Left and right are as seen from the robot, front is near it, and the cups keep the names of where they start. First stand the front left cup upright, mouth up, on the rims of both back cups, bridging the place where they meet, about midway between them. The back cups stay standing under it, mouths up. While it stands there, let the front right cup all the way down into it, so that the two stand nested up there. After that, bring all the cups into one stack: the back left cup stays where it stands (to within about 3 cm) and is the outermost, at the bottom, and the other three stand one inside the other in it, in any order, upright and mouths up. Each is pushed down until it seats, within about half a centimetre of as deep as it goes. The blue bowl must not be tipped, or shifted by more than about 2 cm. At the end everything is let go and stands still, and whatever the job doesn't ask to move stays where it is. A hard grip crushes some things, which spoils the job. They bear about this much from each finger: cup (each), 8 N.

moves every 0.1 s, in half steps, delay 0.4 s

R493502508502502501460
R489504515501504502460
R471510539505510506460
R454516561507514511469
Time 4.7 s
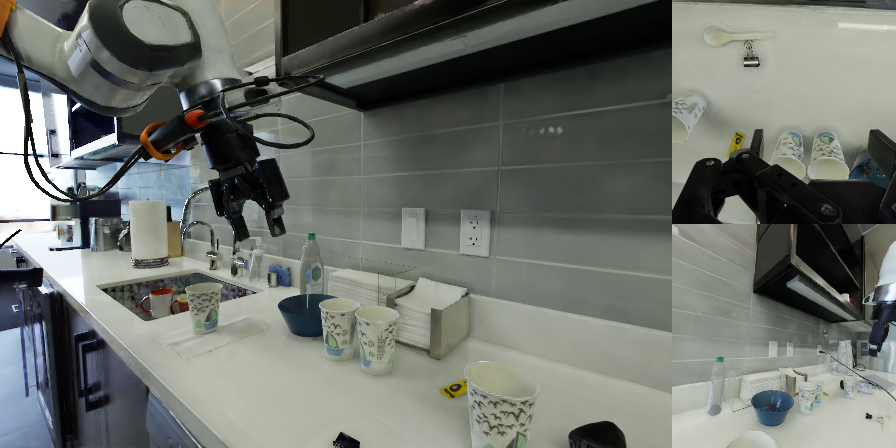C505 R474519369527596507427516566084e375451276

R443518579509518513479
R440518586510520514488
R445514590511520512500
R447512591511522512500
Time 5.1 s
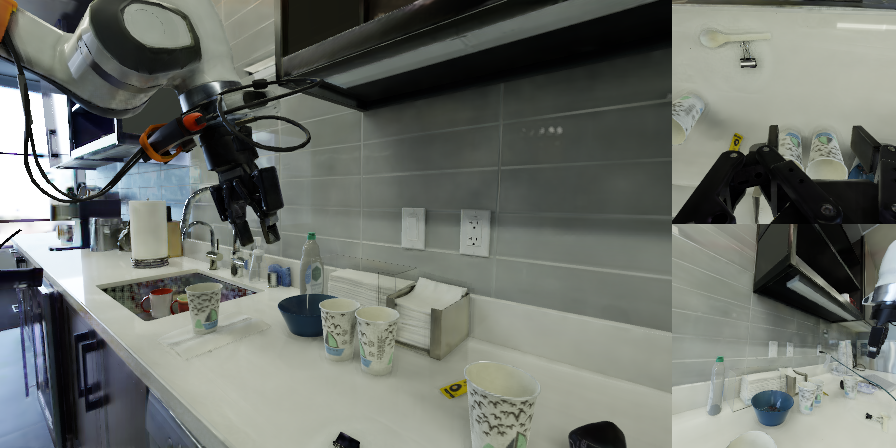C505 R473520371526596507428515568057e375451276

R447510592510522514500
R447510592512522514500
R447510592512522514500
R446512594512522514500
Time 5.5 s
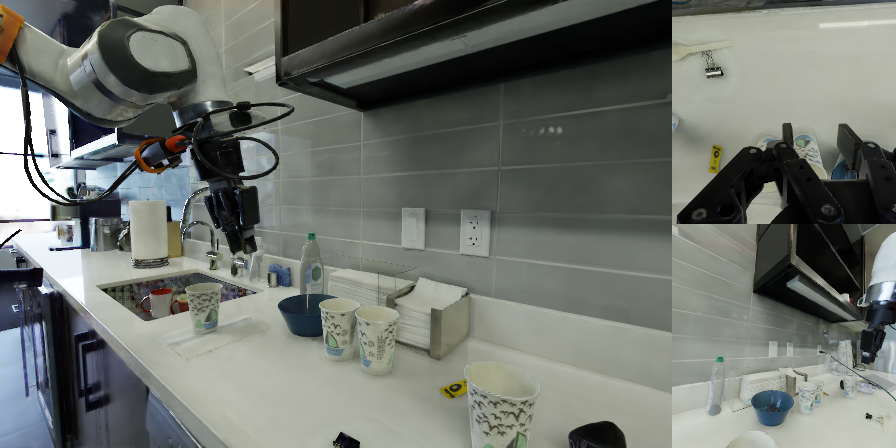C505 R462524382521597509434508575041e377449280

R447512592510520514500
R444512594510520514500
R444512596512522516500
R444510594512522516500
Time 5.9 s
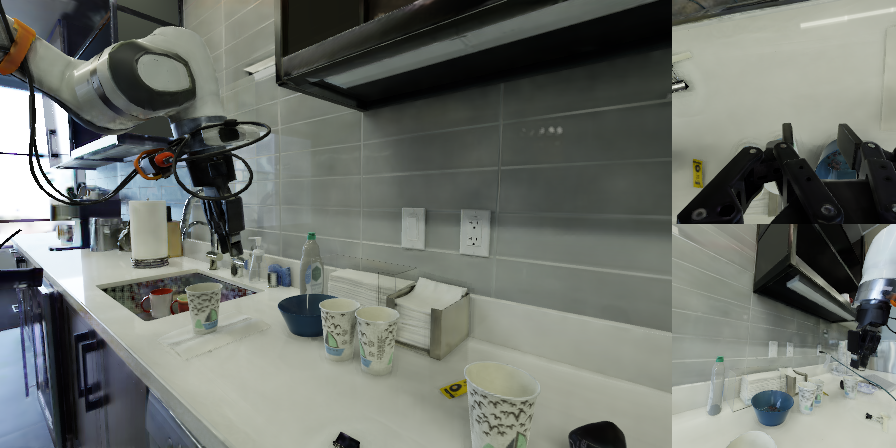C505 R455526392517598511441501581041e380447284

R444512594512522516500
R442512595510522516500
R442512593510522516500
R442516595512522516500
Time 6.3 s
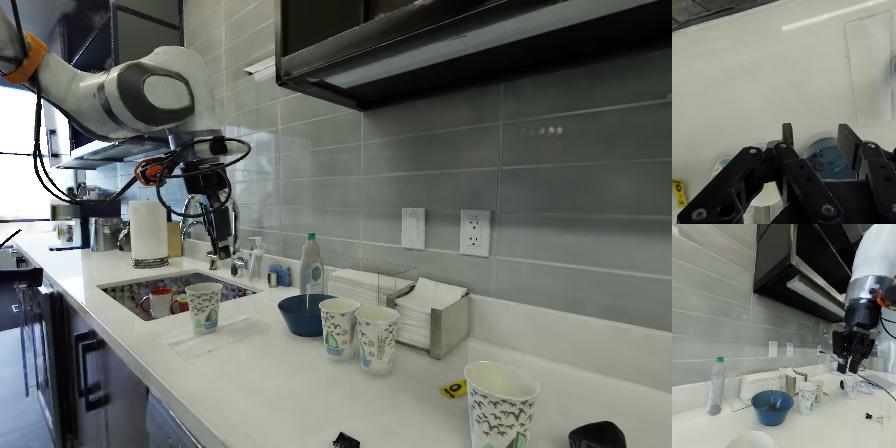C505 R446529405511598515450493586041e384445290

R442518595512522516500
R442520593512522516500
R443528589511522518500
R447536586511522518500
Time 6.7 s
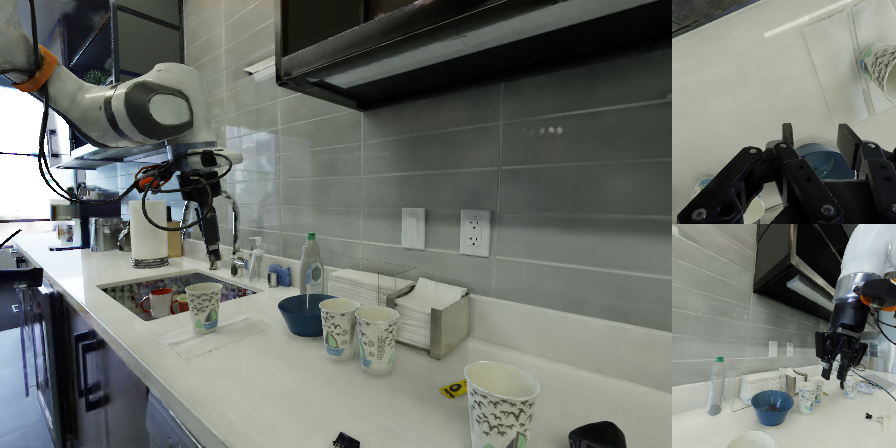C505 R438532415508598518458487590041e387444295

R451538579511522518500
R462530564510518516500
R469526553509516513500
R474522544507514512500
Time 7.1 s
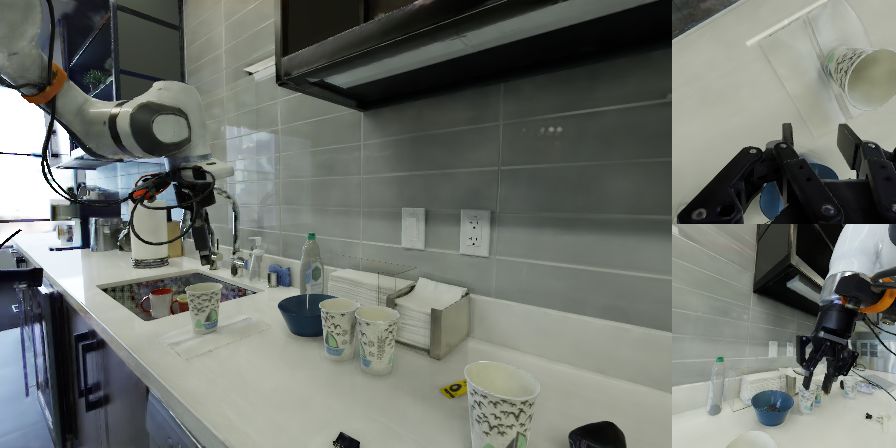C505 R429537428503597523469479593041e391443302

R475520540507514511500
R478516537507512511500
R479512533506512508500
R482510530506510508500
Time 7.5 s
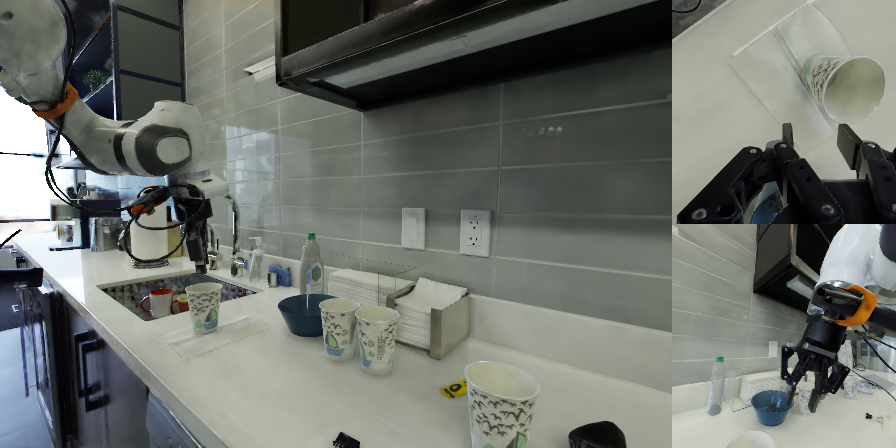C505 R425542434500597526476475594041e395442307

R486504525504508507500
R487504521505506506500
R487504521505508506500
R485506523506508506500
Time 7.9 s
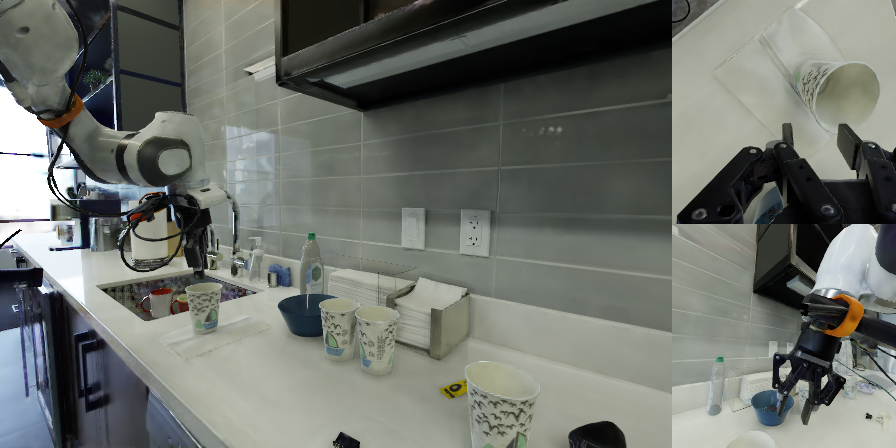C505 R423546437498596527481473594041e397442311

R485506521505506506500
R488504517505506506500
R492500514503504505500
R492496512503504505500
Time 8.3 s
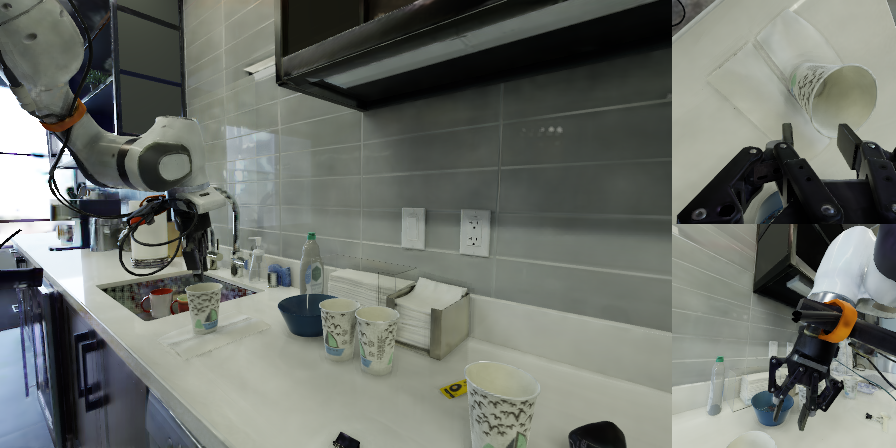C505 R422548439498596529484471594041e398443312

R493494510503504505500
R493494510503504503500
R493494510
R495496509
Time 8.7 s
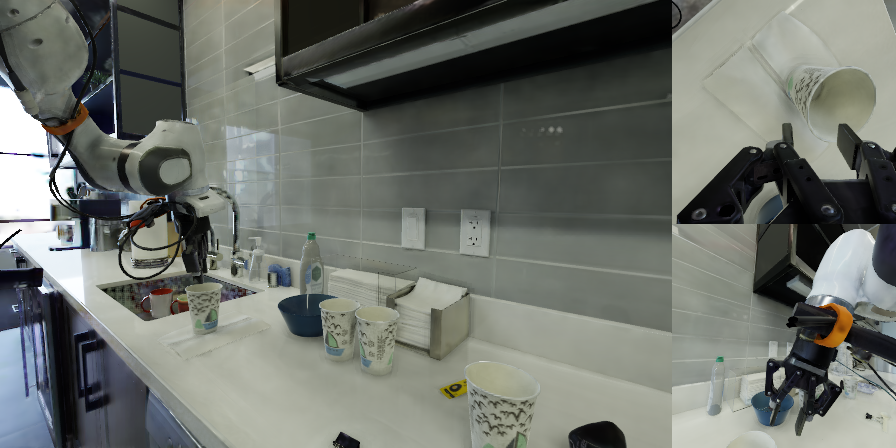C505 R422549440497596529485471594041e399443313

R496498505
hold
hold
hold
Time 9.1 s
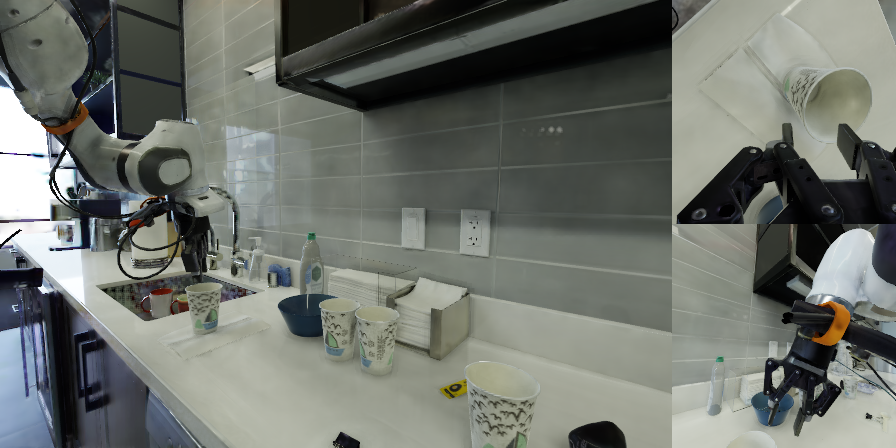C505 R421548441497595530487470594041e399443313

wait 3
R499506502
R499514502
R498536506
R498554508
R498568508
R500574506
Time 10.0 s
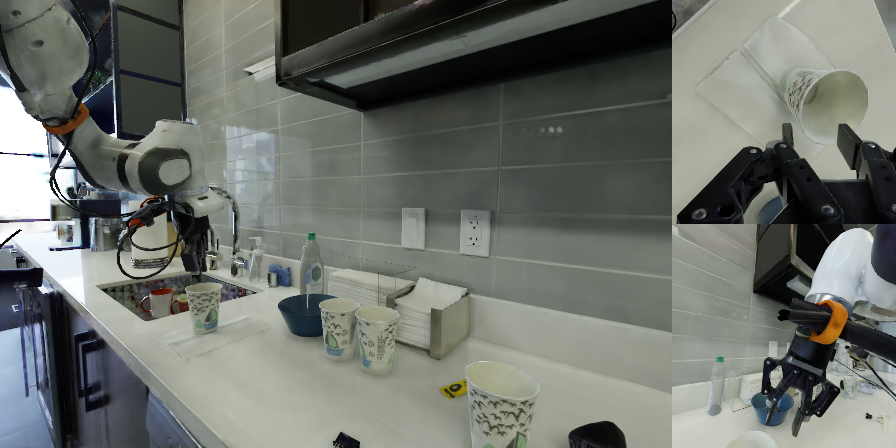C505 R420549441496595531487469594041e400443315

R504564501499500498476
R504552499499498498476
R506538495497498495470
R507530496498498493480
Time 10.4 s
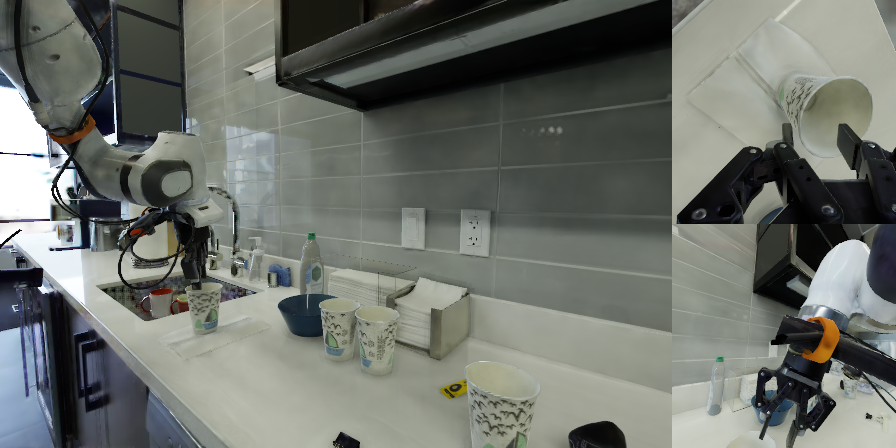C505 R419556444495595531488468594041e403444319

R506518494498500493489
R506512494
R507506492
R507504492
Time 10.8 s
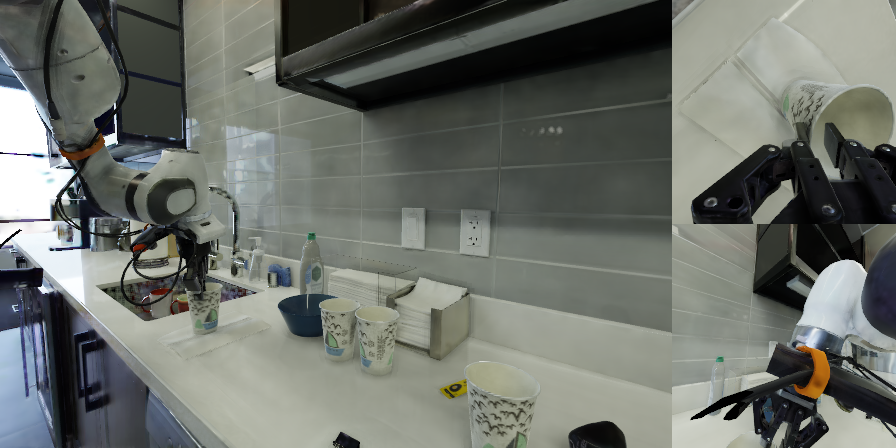C505 R419562445494595531488469594014e407445323

R507504490506498495500
R507504490509498497500
R507504485513498498500
R504504480515496500500
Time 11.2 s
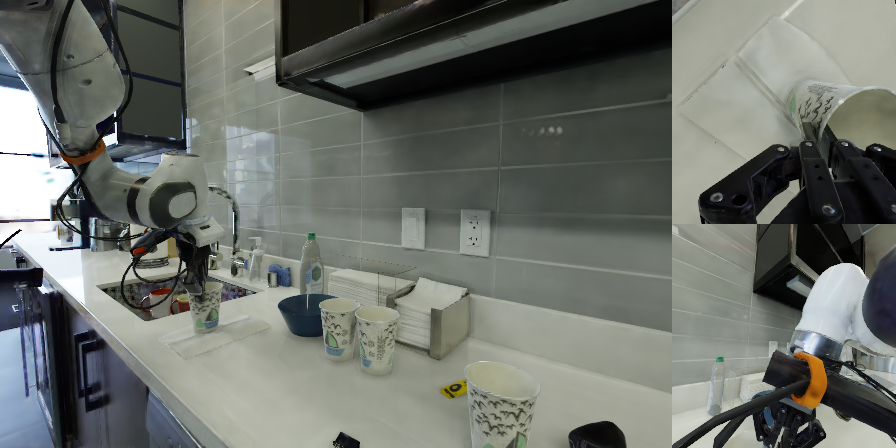C505 R419563445494595531489469594007e408445324

R505504476515496498500
R504502474515496498500
R504500472516496496500
R502496471516496496500
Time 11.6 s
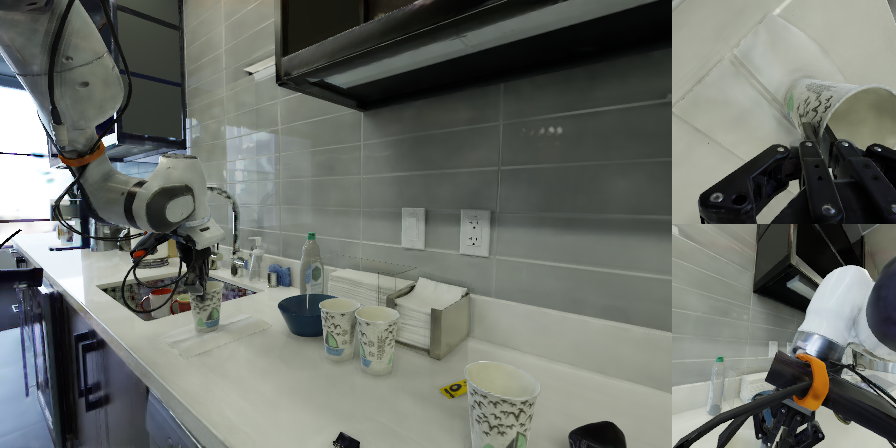C505 R419563446494593536490464593007e407445324

R502492473514496496500
R503488476514496496500
R502476480512496495500
R503466482510496495500
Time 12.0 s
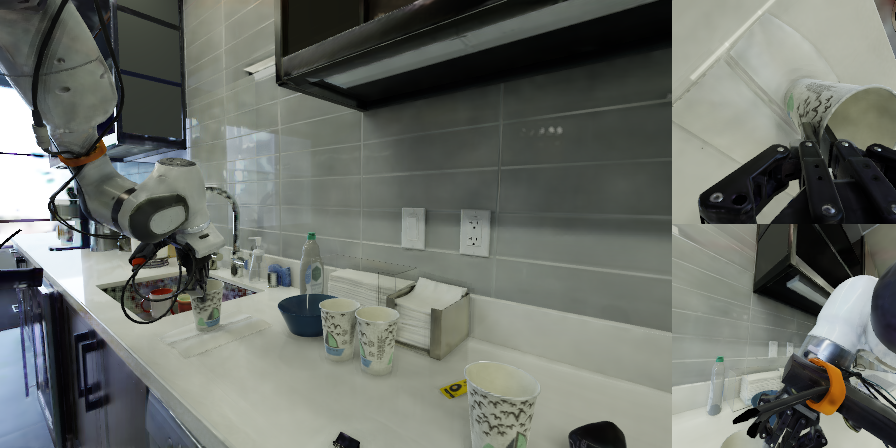C505 R420564446492589544491455589007e406445323

R505448478502496494500
R506432475498496493500
R506418468491496495500
R509408465489498495500
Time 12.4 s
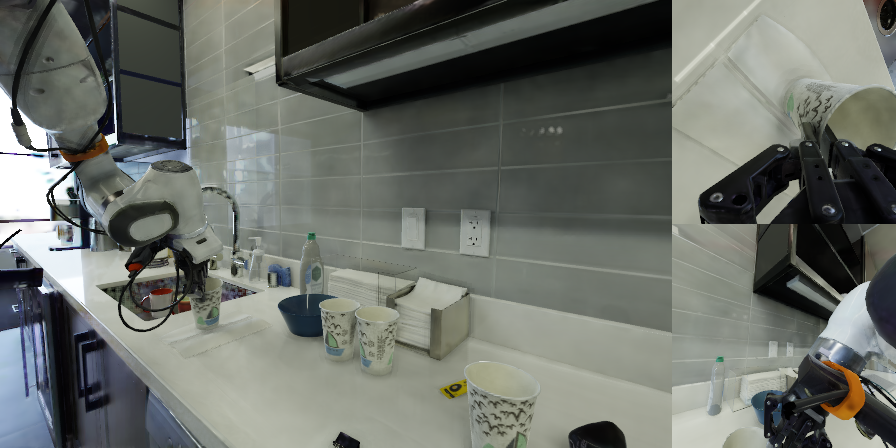C505 R419563445492587549491450586007e404444322

R512418466487500496500
R513434471489500496500
R512460474490500497500
R511480478492500498500
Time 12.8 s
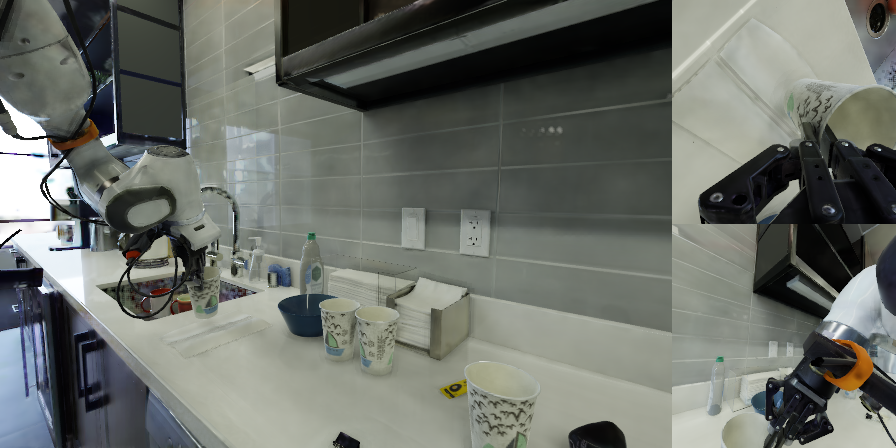C505 R418553445492587549489450586007e399443315

R512492483494500498500
R511496485494500498500
R511498485494498498500
R511498485494498498500
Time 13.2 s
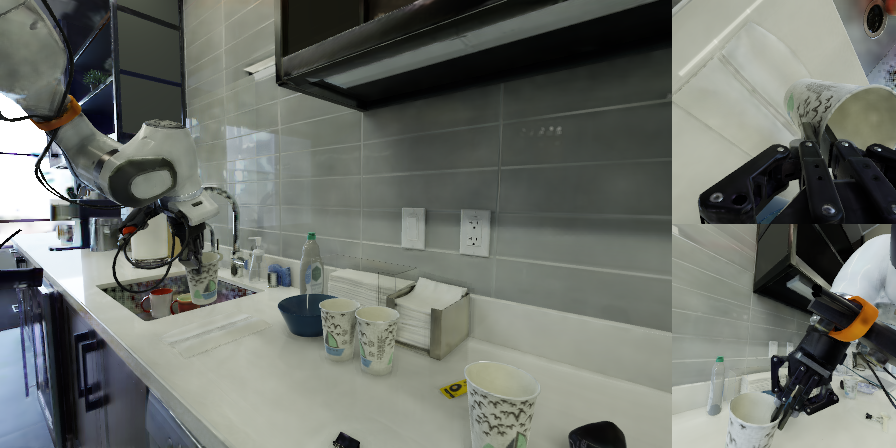C505 R419545443493588547489453587007e395442309

R510496488
R506494494
R501494496
hold
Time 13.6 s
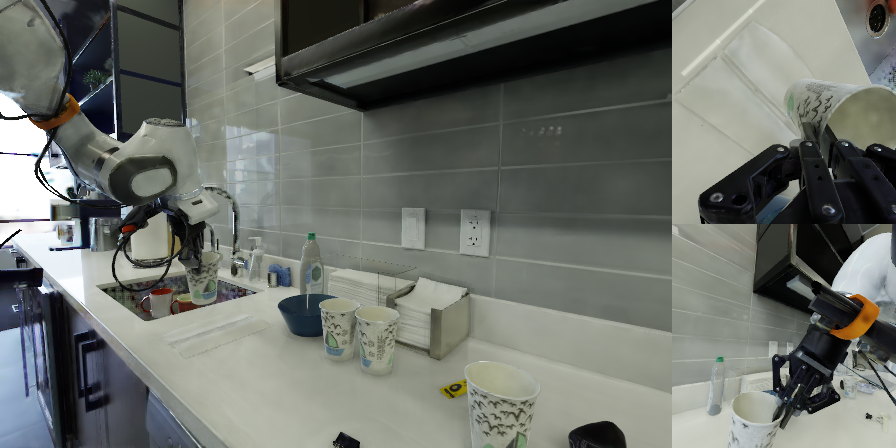C505 R419545442493589546489454588007e394442309

hold
hold
hold
hold
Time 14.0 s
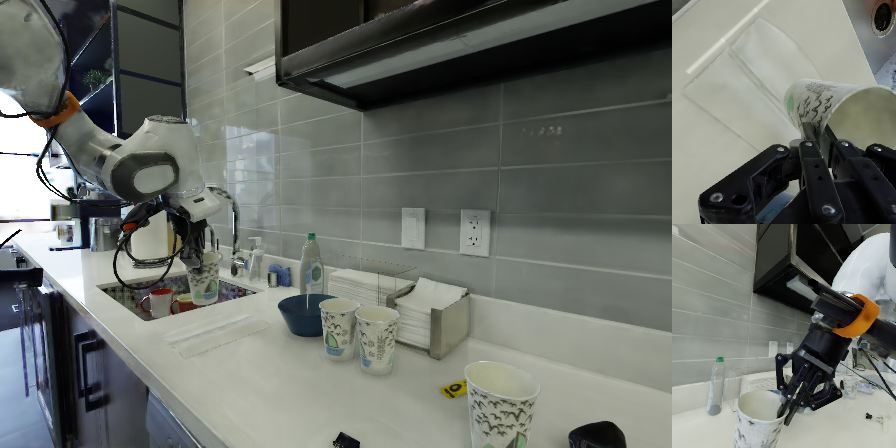C505 R420544441494589545488455588007e394442308

R507498498500506500500
R516496496500510500500
R540486487498516499500
R561476479498520499500
R576468471496524501500
R583462467496526501500
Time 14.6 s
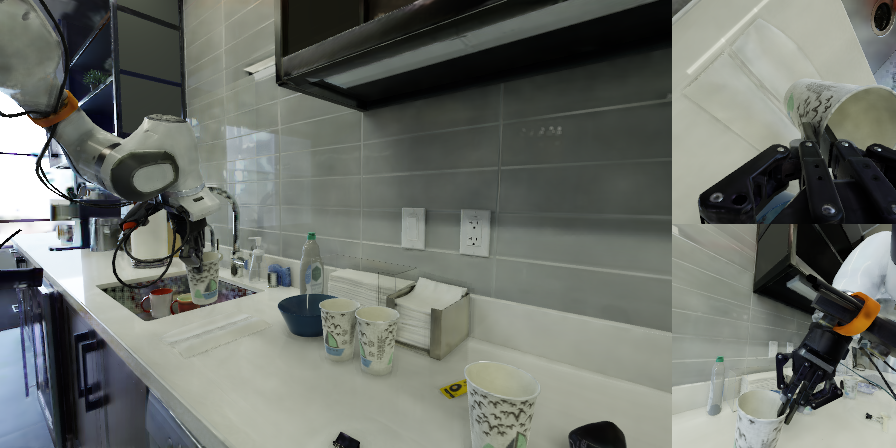C505 R420544441494589545489455589007e393442308

R581462468498524501500
R581466468498524501500
R581468468498524501500
R581472468498524501500
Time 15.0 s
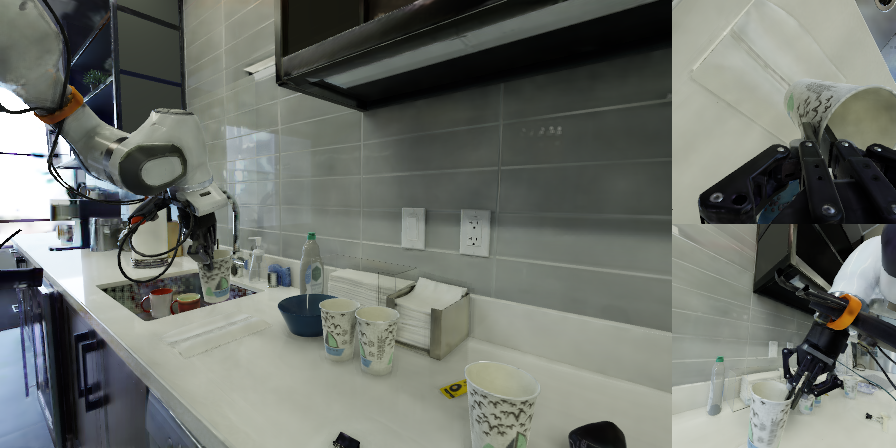C505 R429541438498590543498457590007e392443306

R583474469498524501500
R585476469498524501500
R584478471496522501500
R584480471496522501500
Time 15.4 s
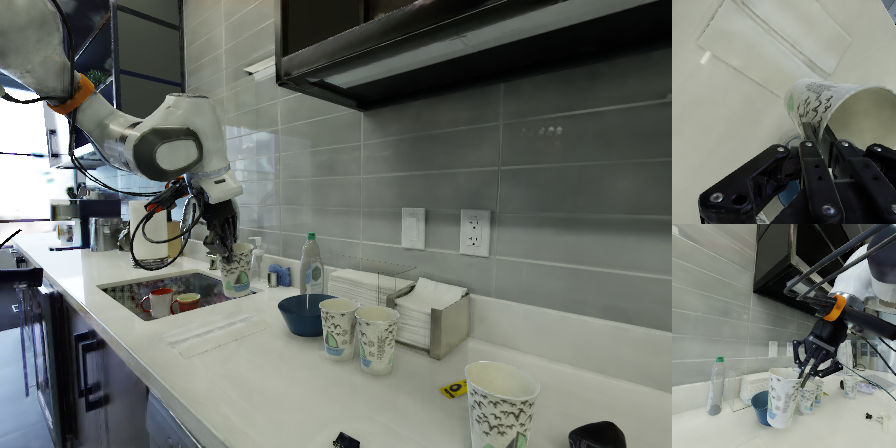C505 R442536433503591542510458590007e390443304

R584484471497522503500
R583486473497524503500
R585490474497524503500
R587494476497524503500
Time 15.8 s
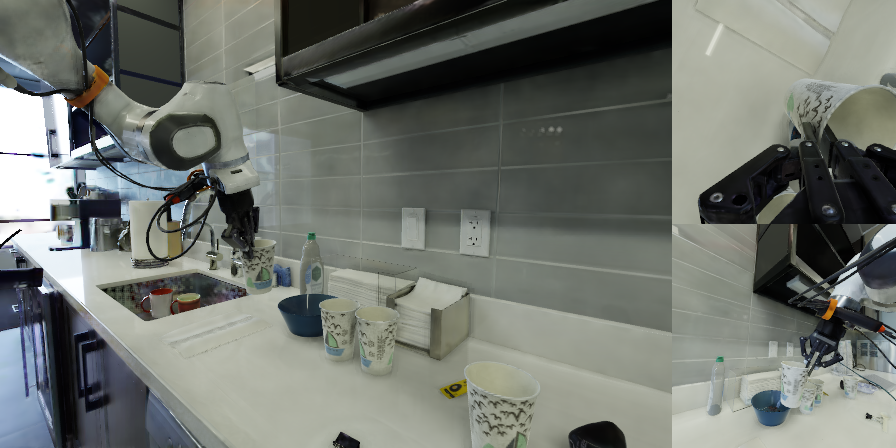C505 R458532426509592539523460589007e390443304

R586498480497522503500
R589502483499522504500
R591504484499522504500
R588506485499522504500
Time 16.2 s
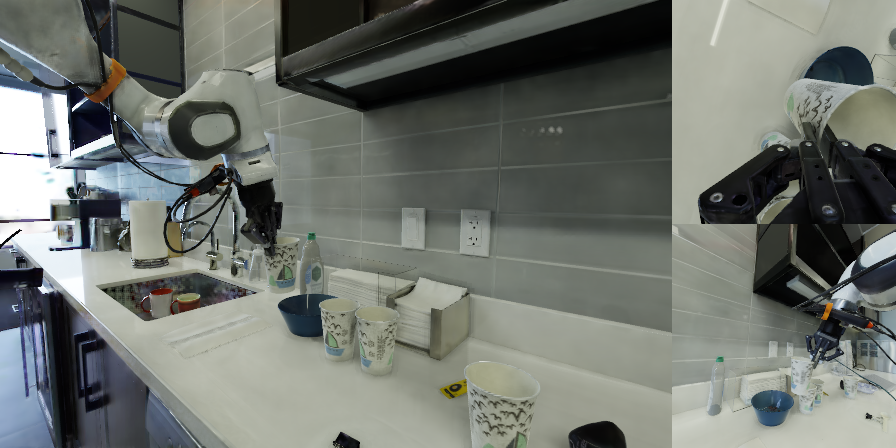C505 R469530421513592536533462586007e391443305

R589506483497522503500
R586508486498520506500
R578508490498518506500
R561508498499514504500
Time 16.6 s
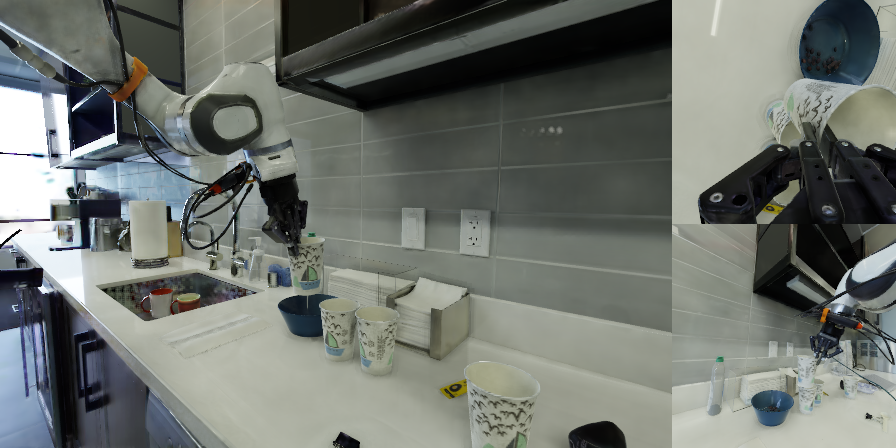C505 R485529415518593532546463581007e395442307

R549506503499512504500
R540506506501510504500
R536506507501508504500
R532506506501508502500
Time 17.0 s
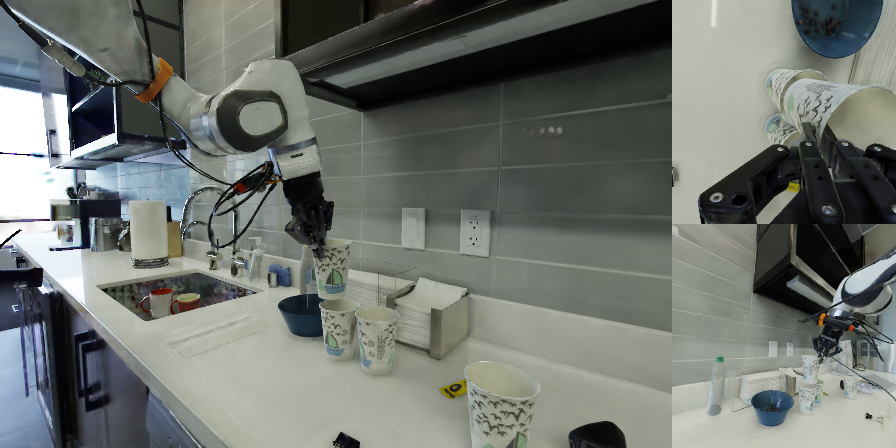C505 R497530410521594528555465576007e400442310

R527506506499506502500
R522506509
R520506510501504502500
R520506510501506502500
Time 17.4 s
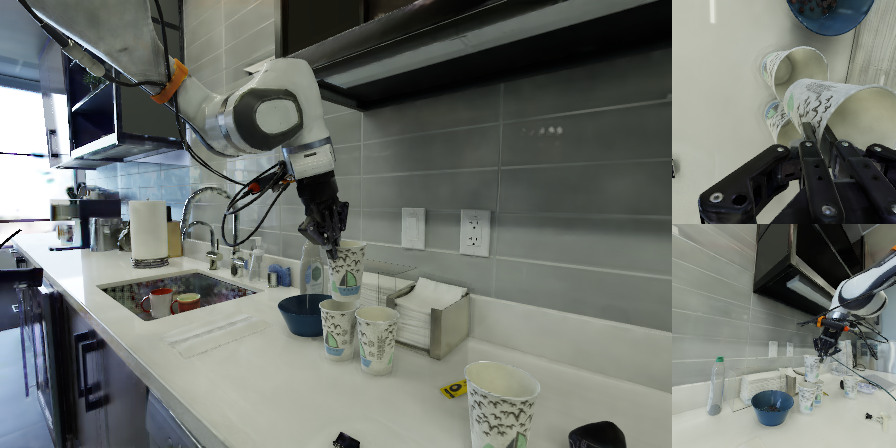C505 R503530408522594526559466573007e403442311

R520506508499508502500
R516508509
R509508513
R504508516
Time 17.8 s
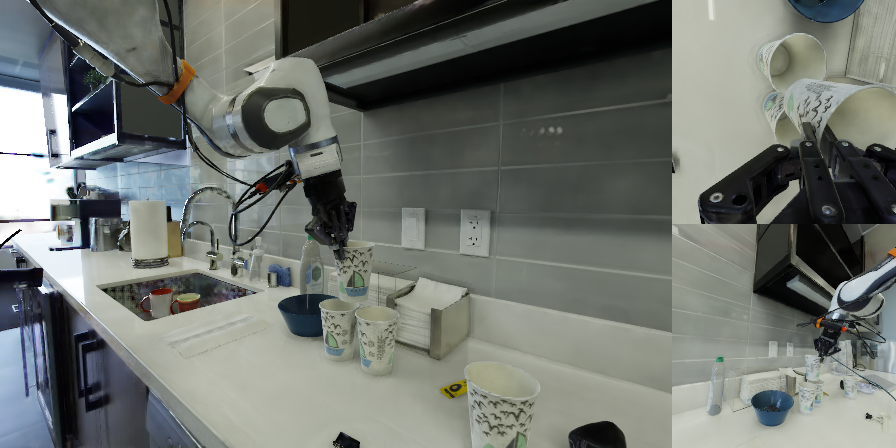C505 R505530407523594525561466571007e405442312

R502506515
R500506515
R500506515
R500506515
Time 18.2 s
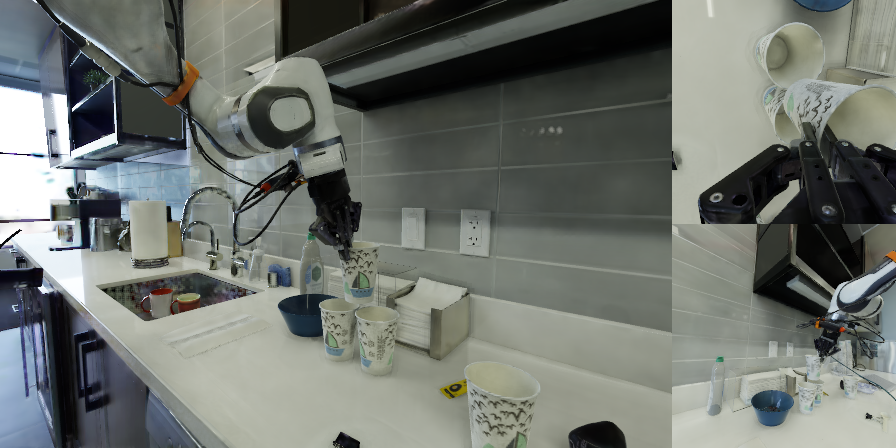C505 R507530406524594523564467569007e406442312

R498504514
R499502510
R498500506
hold
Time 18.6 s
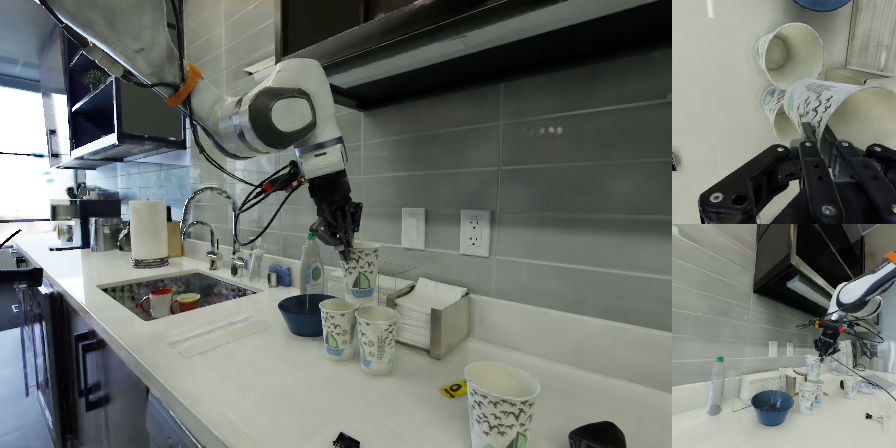C505 R508530407523594523564467569007e407442312

hold
hold
R499506498501500502500
R497512495
